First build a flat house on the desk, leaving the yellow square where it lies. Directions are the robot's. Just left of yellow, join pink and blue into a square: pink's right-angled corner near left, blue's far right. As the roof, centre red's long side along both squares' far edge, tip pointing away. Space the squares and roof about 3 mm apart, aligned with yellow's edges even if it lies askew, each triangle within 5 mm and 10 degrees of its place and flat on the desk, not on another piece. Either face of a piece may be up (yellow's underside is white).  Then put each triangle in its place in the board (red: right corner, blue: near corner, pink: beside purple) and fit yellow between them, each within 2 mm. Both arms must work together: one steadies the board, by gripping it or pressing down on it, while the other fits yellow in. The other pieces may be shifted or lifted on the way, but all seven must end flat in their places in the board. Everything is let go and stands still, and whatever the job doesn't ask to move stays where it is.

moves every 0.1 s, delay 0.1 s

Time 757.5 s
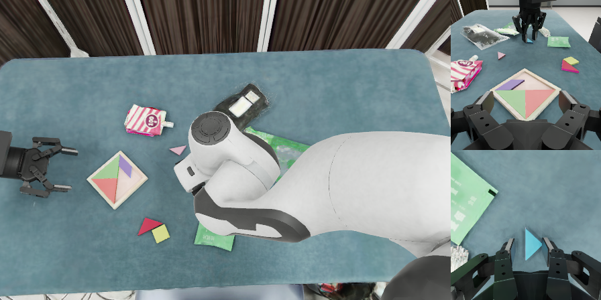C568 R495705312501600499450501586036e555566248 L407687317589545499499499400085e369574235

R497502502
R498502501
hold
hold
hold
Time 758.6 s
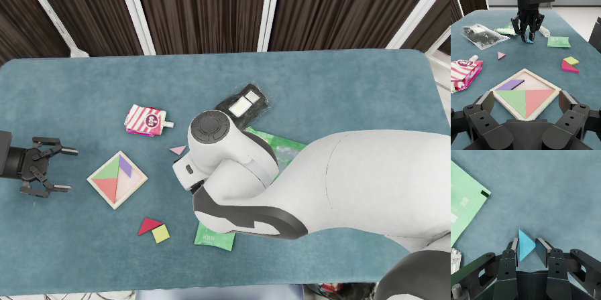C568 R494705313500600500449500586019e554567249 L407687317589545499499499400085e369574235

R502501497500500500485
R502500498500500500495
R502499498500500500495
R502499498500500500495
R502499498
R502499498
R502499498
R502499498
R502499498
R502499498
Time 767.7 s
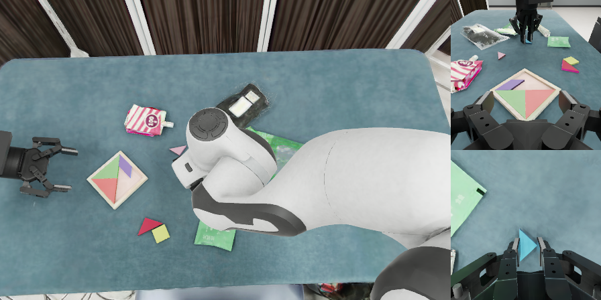C568 R493705315500600500447500585022e554567250 L407687317589545499499499400085e369574235

R494473490499505500490
R485468480499511499490
R479464469498517499490
R475466460498520498490
R474469456498521497490
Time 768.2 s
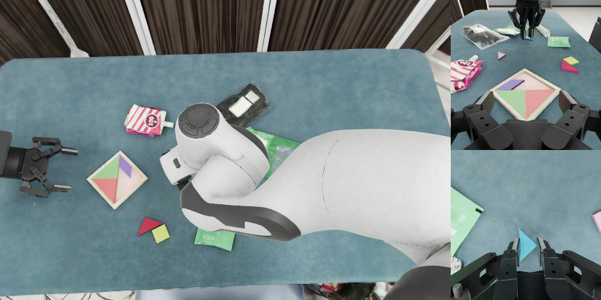C568 R486698314497600502456497590022e552564247 L407687317589545499499499400085e369574235

R479475459498519496490
R479479459498520496490
R479481459498521497490
R482485463498519497490
R481487462498520497490
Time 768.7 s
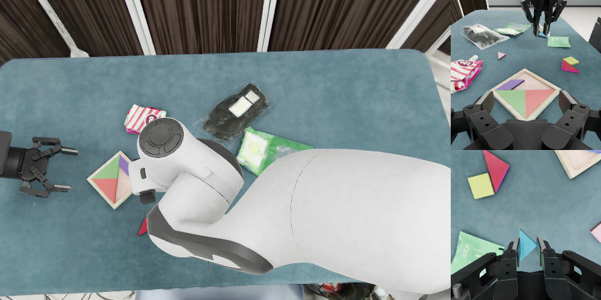C568 R473690303497600502479498598022e546558240 L407687317589545499499499400085e369574235

R479489461498522497490
R482491464497519497490
R480493462498520497490
R480495463498521497490
R483496466498519497490
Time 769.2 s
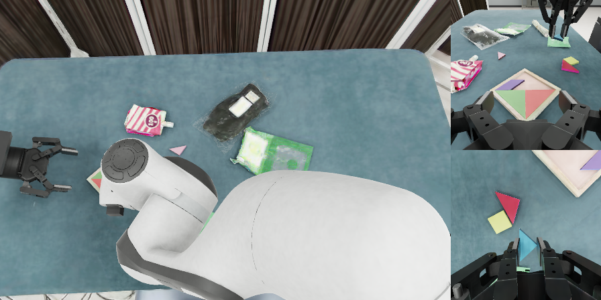C568 R461688292497600501502499600022e540556237 L407687317589545499499499400085e369574235

R486499469498517497490
R490500473498515497490
R494501477499514497490
R496501481499512497490
R497501484499510497490
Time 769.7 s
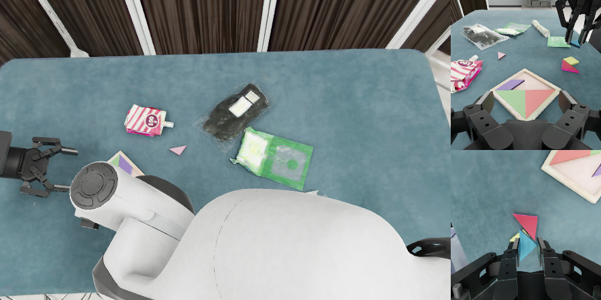C568 R452688284498600501520500598022e535556235 L407687317589545499499499400085e369574235

R499502487499508498490
R500503489499507498490
R501505491499506498490
R500506491499505499490
R499507491499505499490
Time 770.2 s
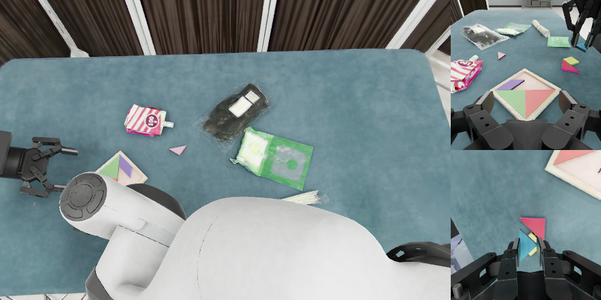C568 R450689280499600501528500596022e532556234 L407687317589545499499499400085e369574235

R499507492499504499490
R500506493
R501504495
R501503497
R501502498
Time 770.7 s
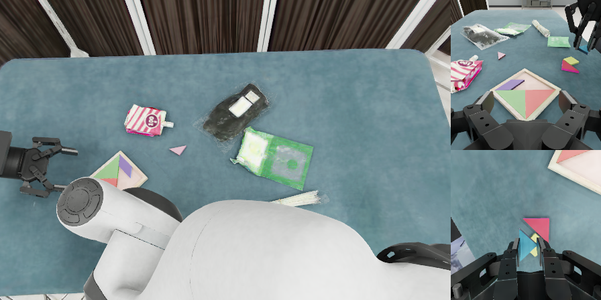C568 R450691279500600500531500595022e531556234 L407687317589545499499499400085e369574235

R501502497
R501502497
R501502497
R501501498
R501500498
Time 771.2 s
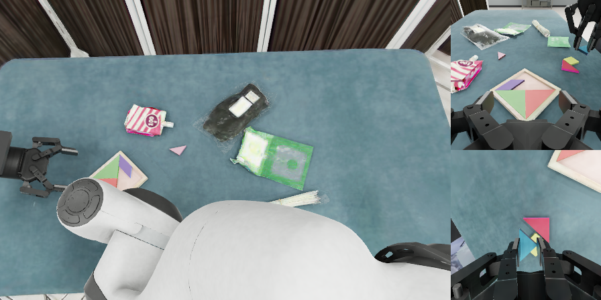C568 R450691279500600500532500595022e531556234 L407687317589545499499499400085e369574235

hold
hold
hold
hold
hold
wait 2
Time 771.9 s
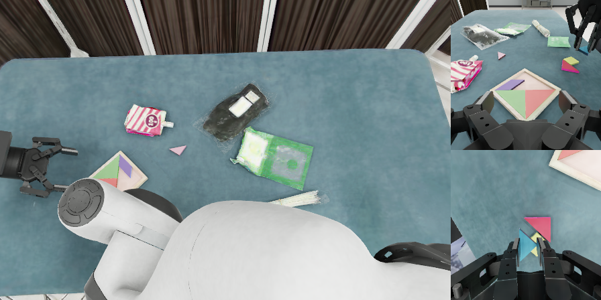C568 R450691278500600500532500595022e531557234 L407687317589545499499499400085e369574235

R500509500
R501517501
R500523501
R499523501
R498522502
R498520503
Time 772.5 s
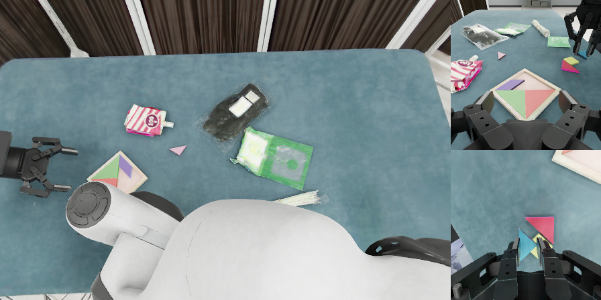C568 R451696277500600499533501595022e530558236 L407687317589545499499499400085e369574235

R497517505
R497515505
R496514506502500500490
R496512506
R496510506
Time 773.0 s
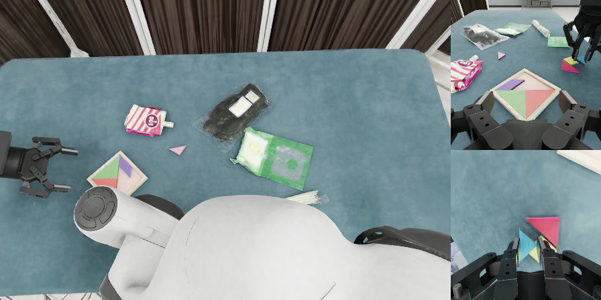C568 R451701277499600498533502594022e528560238 L407687317589545499499499400085e369574235

R496508506
R496506506
R496506506
R496506506
R496506506
R496506506
R496506506
